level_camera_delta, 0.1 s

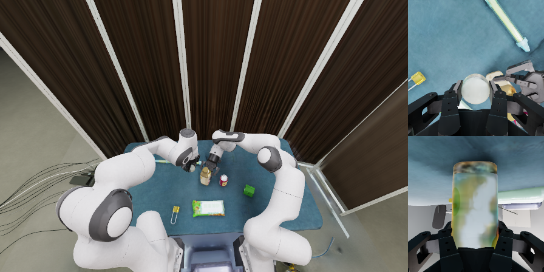R 16 1044 500, -42 34 -84, 89 0 -45, 50. L -73 915 495, 0 100 -1, 69 1 72, 38. Camera 1128, 0 77 63, 100 0 0

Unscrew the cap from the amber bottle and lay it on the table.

R499503500501500500460 L484530497501491500463
